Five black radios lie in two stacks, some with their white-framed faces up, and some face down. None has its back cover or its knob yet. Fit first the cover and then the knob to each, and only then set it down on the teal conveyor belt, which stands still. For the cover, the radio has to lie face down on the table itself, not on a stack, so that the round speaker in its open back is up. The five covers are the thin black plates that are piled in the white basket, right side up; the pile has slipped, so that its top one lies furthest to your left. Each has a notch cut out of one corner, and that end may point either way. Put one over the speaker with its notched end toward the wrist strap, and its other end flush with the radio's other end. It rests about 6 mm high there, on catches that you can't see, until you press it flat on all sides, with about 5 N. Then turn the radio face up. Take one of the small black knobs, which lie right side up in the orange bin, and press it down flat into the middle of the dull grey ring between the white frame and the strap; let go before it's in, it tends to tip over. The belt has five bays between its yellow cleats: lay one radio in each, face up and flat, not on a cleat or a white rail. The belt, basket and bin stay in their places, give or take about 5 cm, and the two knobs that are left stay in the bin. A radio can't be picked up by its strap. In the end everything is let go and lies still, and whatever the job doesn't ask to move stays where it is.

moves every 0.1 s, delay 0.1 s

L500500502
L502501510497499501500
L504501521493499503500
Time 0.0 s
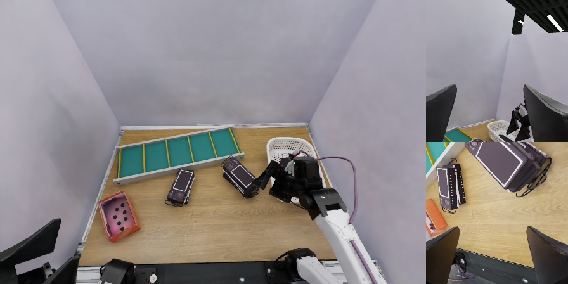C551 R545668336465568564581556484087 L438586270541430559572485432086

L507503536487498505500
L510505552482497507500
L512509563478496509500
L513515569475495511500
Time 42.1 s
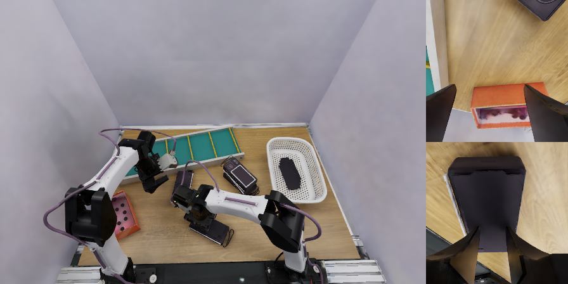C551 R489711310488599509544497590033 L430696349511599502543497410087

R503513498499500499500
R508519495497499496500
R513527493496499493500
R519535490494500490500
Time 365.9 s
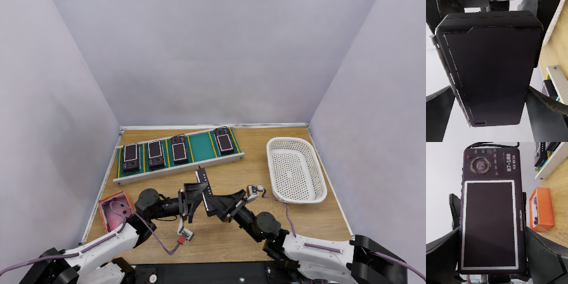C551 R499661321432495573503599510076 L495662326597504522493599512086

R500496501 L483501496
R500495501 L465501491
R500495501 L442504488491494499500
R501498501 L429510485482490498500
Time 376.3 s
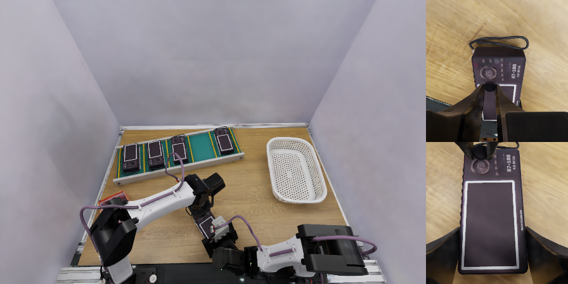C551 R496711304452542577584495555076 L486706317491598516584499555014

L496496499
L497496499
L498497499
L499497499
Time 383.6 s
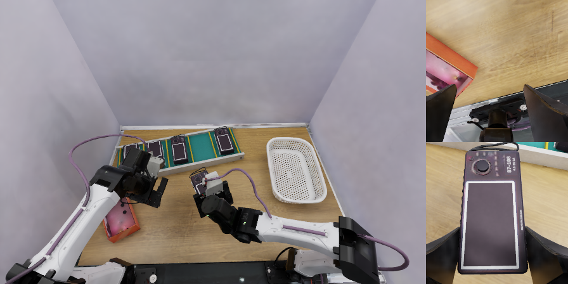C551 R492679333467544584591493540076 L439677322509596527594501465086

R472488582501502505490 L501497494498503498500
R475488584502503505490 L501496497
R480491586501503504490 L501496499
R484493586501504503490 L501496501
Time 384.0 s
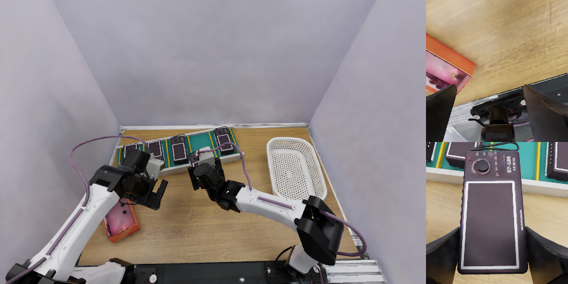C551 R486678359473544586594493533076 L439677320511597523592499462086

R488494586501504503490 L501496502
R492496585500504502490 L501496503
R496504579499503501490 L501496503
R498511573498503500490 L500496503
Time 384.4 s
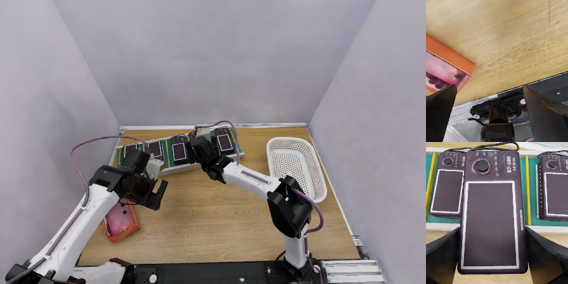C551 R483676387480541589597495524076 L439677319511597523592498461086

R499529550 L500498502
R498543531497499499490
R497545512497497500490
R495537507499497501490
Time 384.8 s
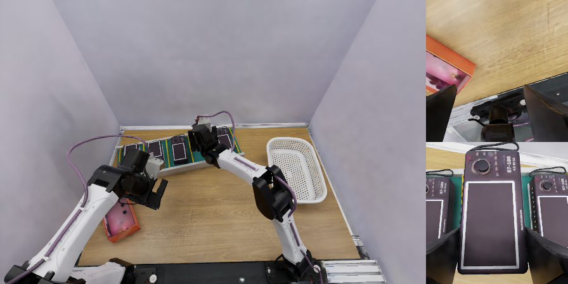C551 R485684404486543589598494519076 L439676320512596524592498461086

R494522505500497503490
R494509505501497503490
R494503505502497504490
R494501505502497503490
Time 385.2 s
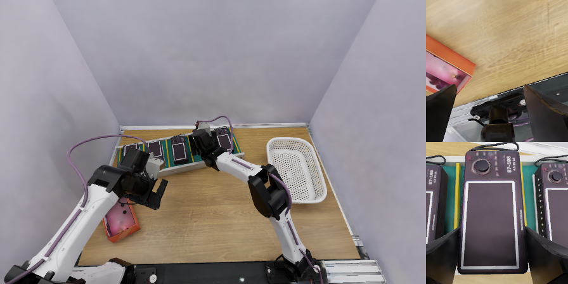C551 R485691404485544588598493519076 L439676320512596524592498461086

R495503504501497503490
R496504503500497502490
R496505502500498502490
R497506501
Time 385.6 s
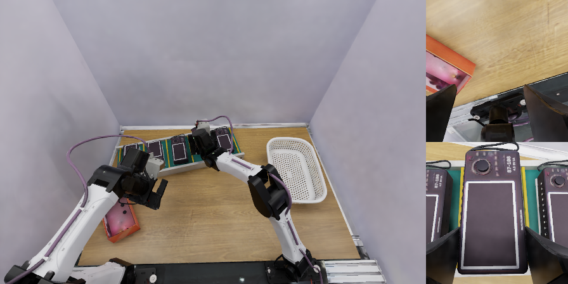C551 R483690404483543589598495521076 L439676320512596524592498461086

R499506501
R501505500
R502502500
R502499500
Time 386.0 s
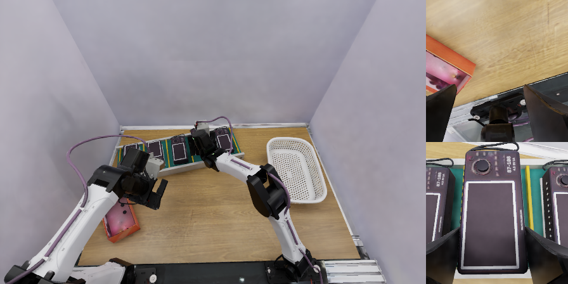C551 R482692404482543588597496522076 L439676320512596524592498462086

R501497501
R502497501
R501497501
R501497501
R501497501
R501497501
R501497501
R501497501
R501498501
R501497501
R501509501502501501490
R502520502504502501490
R502527502504502501490
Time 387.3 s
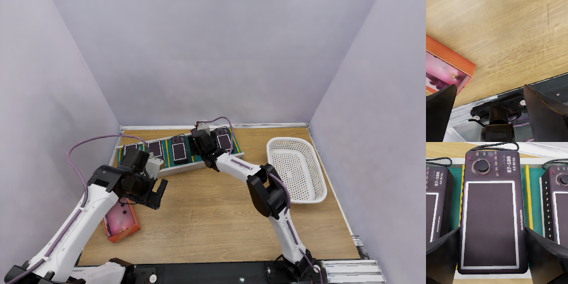C551 R483692404482542589597496522076 L439676320512596525592498462086

R502531501503502500490
R501523502
R500513502
R500505502
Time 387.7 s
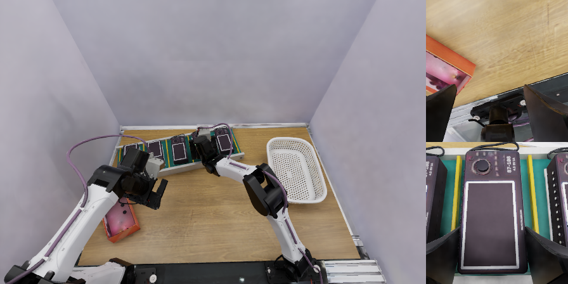C551 R483700404482541589598496521076 L439676320512596525592498462086

R501501502
R501503501
R502504500
R502507499
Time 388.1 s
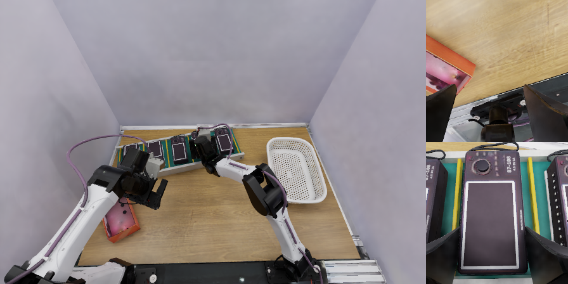C551 R483699405482539590598497521076 L439676320512596525592498462086

R501511498
R501511498499500498514
R500509498499500498511
R500506498499499498510
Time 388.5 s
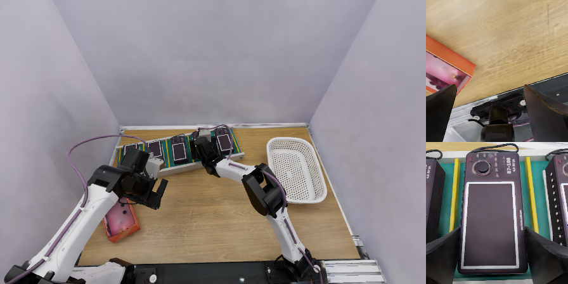C551 R483699406483537591598497519081 L439676320512596525592498462086

R501512495496499497500
R501516493494498496500
R502518492493498495500
R502518492493498495500
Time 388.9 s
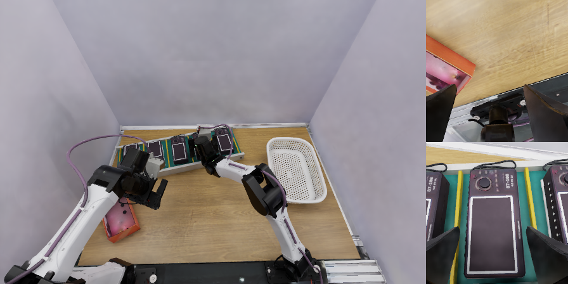C551 R483697407483534593598499519086 L439676320512596525592498462086

R502505492494498496500
R501490493495498496500
R500471495496498498500
R498451498
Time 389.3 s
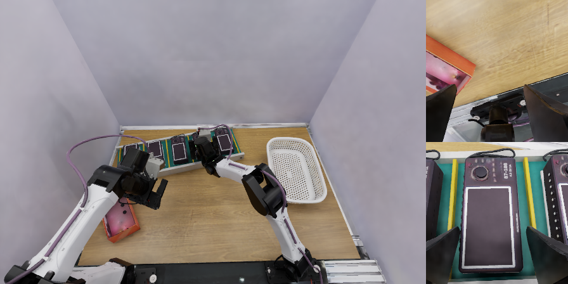C551 R484700405484539591598495519086 L439676320512596525592498462086

R503427490
R510409480502499502500
R528417456502499503500
R541431439502499503500
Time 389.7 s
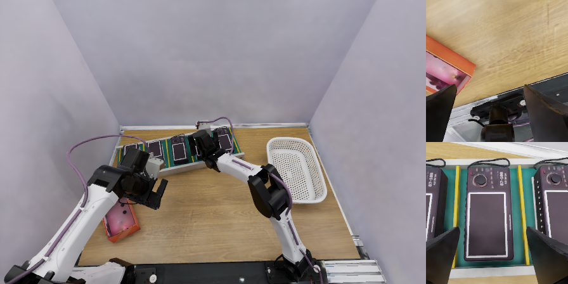C551 R486687403485541590598494519086 L439676320512596525592498462086

R554458424
R554475423
R547483430
R541483436
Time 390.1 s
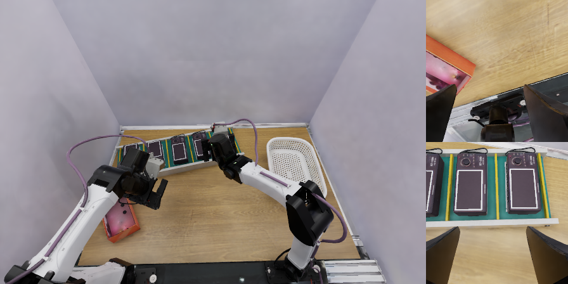C551 R503673382485541590598494520086 L439676320512596525592498462086

R529484451502500502500
R522488462
R512496477
R506504486
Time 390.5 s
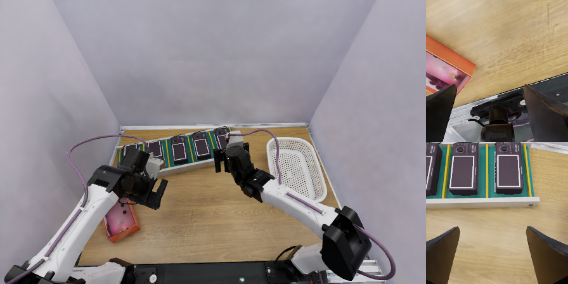C551 R513666368483537591598496520086 L439676320512596524592498462086

R502507491
R501507492
R501506493
R501506493
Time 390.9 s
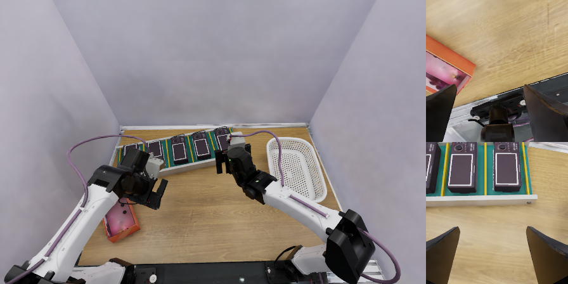C551 R514667367483538591598495520086 L439676320512596524592498462086

R501505494
R501501496
R501498498
R501496499
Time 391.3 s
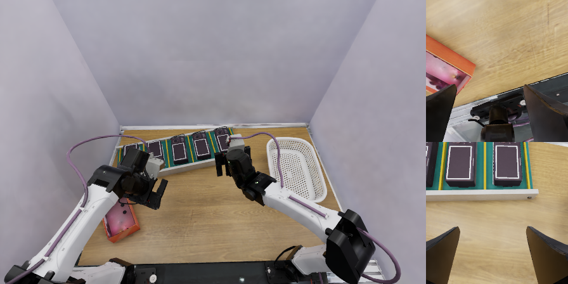C551 R514669365484540590598494520086 L439676320512596524592498462086

R500497500
hold
hold
hold
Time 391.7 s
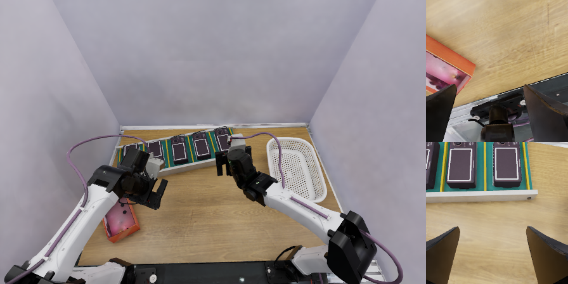C551 R514668365484539591598495519086 L439676320512596524592498462086

hold
hold
hold
hold
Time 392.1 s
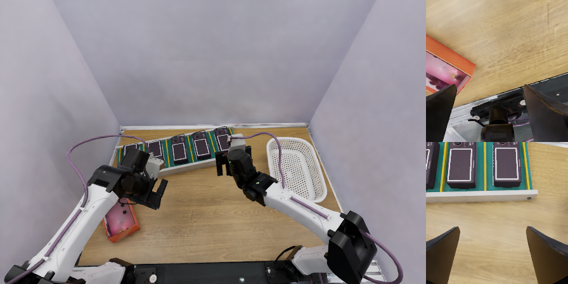C551 R514668365484539591598495519086 L439676320512596524592498462086

hold
hold
hold
hold
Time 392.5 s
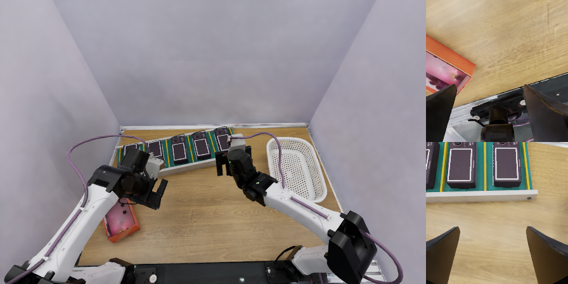C551 R514668365484539591598495519086 L439676320512596524592498462086

hold
hold
hold
hold
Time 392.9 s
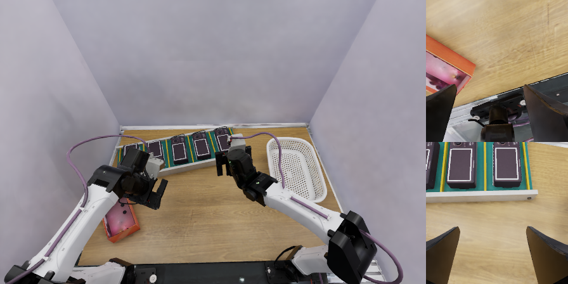C551 R514668365484539591598495519086 L439676320512596524592498462086

done
